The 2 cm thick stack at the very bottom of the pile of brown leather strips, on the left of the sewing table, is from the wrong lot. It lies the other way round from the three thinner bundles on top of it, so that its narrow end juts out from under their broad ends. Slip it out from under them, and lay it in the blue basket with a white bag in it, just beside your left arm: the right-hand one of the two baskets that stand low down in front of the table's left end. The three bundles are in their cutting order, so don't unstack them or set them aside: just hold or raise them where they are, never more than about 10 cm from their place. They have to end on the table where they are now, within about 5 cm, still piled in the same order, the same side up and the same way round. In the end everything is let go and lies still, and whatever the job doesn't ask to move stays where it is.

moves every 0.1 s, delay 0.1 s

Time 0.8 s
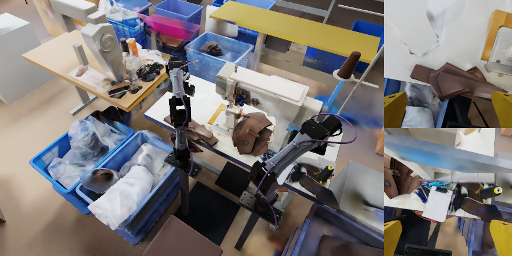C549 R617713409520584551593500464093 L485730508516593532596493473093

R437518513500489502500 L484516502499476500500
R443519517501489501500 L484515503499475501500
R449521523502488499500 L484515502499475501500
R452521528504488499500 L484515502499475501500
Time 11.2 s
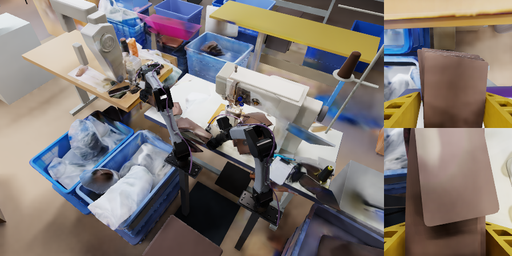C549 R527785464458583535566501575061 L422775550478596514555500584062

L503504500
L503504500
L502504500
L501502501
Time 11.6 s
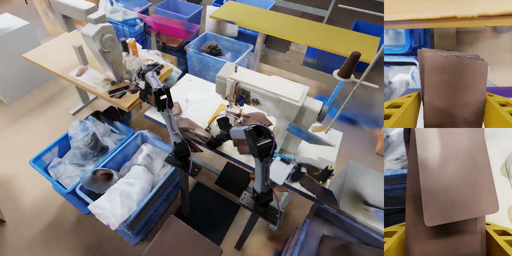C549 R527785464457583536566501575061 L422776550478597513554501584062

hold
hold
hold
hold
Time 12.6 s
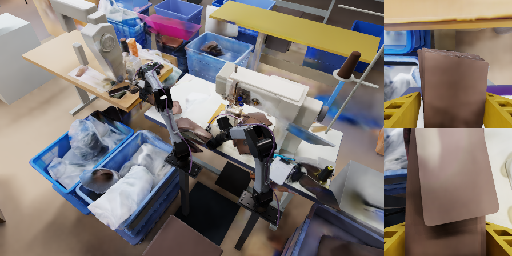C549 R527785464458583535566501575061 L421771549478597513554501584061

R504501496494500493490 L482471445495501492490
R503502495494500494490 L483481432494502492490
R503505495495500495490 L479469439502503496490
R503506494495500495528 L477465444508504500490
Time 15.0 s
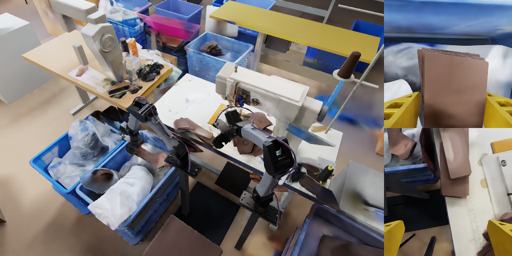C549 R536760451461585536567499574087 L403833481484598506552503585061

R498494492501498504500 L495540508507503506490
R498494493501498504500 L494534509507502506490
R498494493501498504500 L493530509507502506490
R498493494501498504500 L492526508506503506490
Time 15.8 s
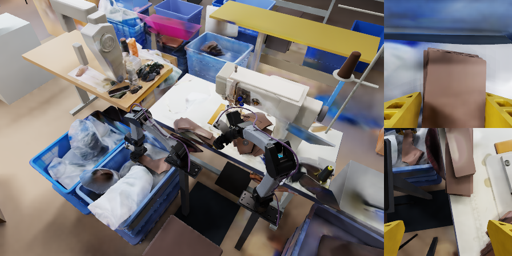C549 R536758448458584535566501575087 L405852481483598509552502585060

R499499503 L489500509505503506490
R499499503 L489500509505503506490
R499499503 L489500509505503506490
R499499503 L489500509505503506490
L489500509505503506490
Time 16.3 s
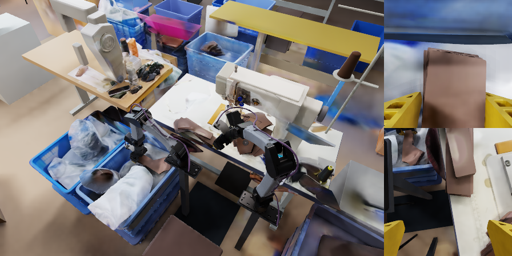C549 R536758449458583536565501576087 L405852481483598509552502585060

L489500509505503506490
L489500509505503506490
L489500509505503506490
L489500509505503506490
L489500509505503506523
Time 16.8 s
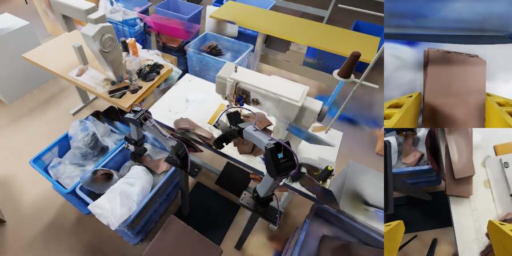C549 R536758449457583536565501576087 L405852481483598509552502585061

L489500509505503506523
L489500509505503506520
L492499507504502504500
L495498505503501502500
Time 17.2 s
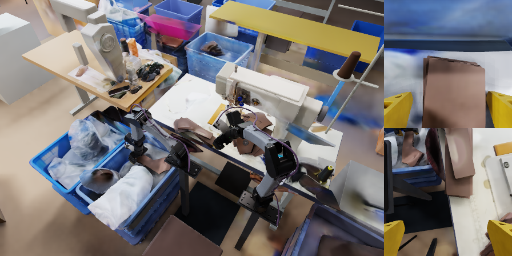C549 R536758449457583536565501576087 L402853482478597512554502584081

L498499503
L501493500
L503486499
L506467497
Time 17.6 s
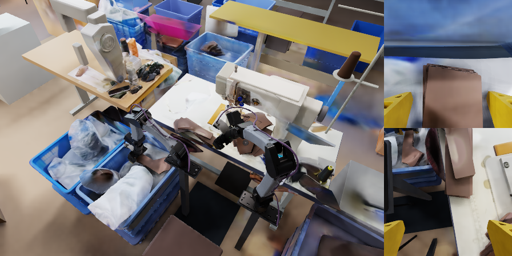C549 R536758449457583536565501576087 L402852483478597513554501584081

L507447496
L504427498
L500417500
L506420496
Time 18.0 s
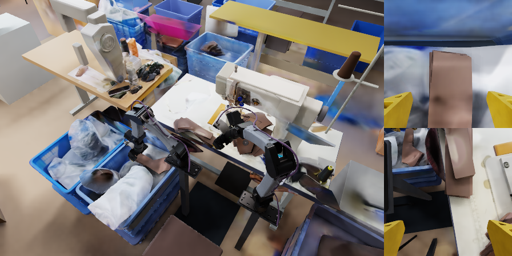C549 R536758449457583536565501576087 L402836483475596515554501584081

L516428490498500497500
L521442486497500495500
L523451485496500494500
L521465487496500494500
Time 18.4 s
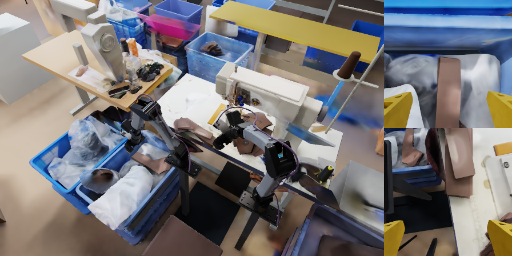C549 R536758449457583536565501576087 L403817482473595517554501584081

L519474488496499494500
L517484489497499495500
L515489490497499495500
L513491492498499496500
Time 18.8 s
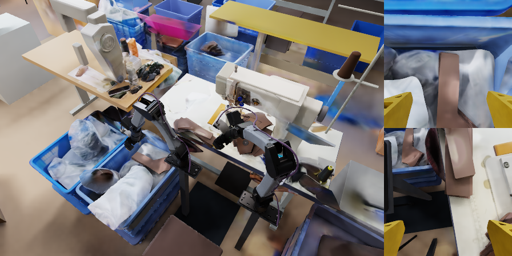C549 R536758449457583536565501576087 L405813481475596515554501584081

L510490494498499497500
L508489495
L508489495
L507490496
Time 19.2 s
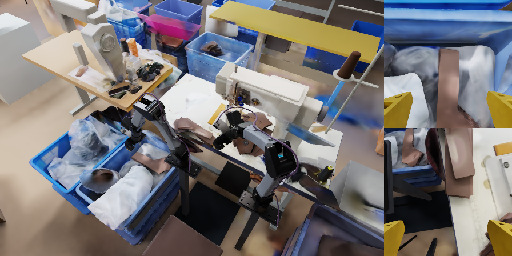C549 R536758449457583536565501576087 L406811480477596514554501584081

L505494497
L504499497
L503502498
L501501499
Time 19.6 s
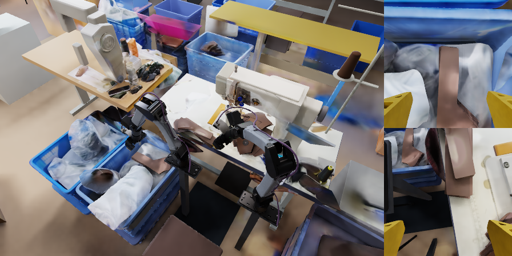C549 R536758449457583536565501576087 L407810479478597514554501584081

hold
hold
hold
hold
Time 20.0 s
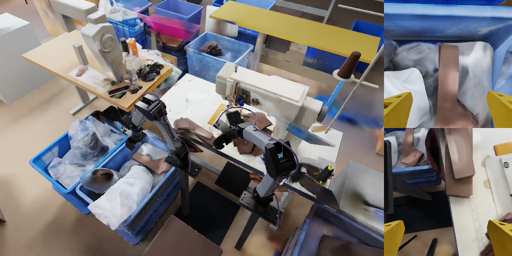C549 R536758449457583536565501576087 L408810479478597513554501584081

hold
hold
hold
hold
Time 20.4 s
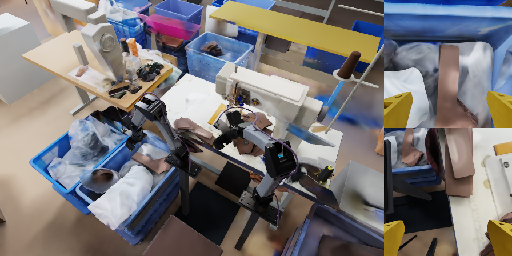C549 R536758449458583536566501576087 L408810479478597513554501584081

hold
hold
hold
hold
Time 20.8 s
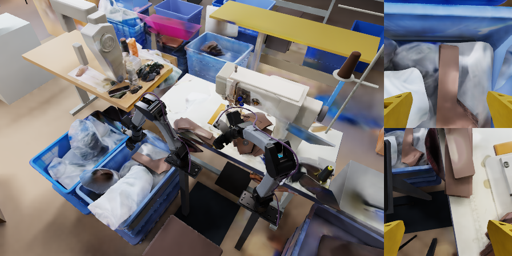C549 R536758449458583536566501575087 L408810479478597513554501584081

hold
hold
hold
hold
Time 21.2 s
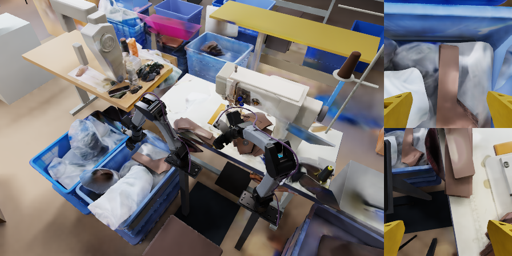C549 R536758449458583536566501575087 L408810479478597513554501584081

done
